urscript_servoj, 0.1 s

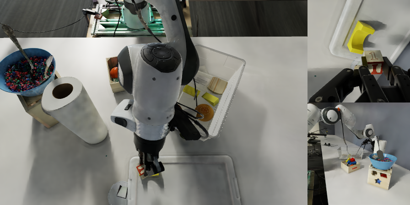R joints 4 41 5 -78 -19 138 84, 815 78 103, 36 -12 -93, 86 44 27, 30. Camera 918 110 670, -48 -2 -88, -1 100 -1
servoj([0.0688, 0.7081, 0.0798, -1.3617, -0.3240, 2.4072, 1.4739])
rq_move(169)

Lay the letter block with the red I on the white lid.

servoj([0.1068, 0.8821, 0.0624, -1.1308, -0.3522, 2.3926, 1.4593])
rq_move(254)
